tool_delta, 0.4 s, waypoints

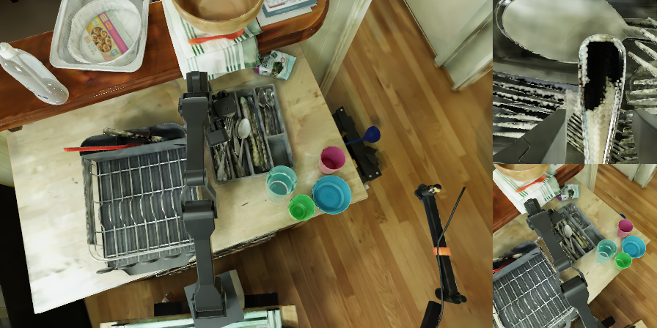R -92 1005 459, 17 92 36, 32 29 -90, 29. Camera 1086, 0 96 29, 100 0 0

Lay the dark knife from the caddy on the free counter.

R500501509500502501499
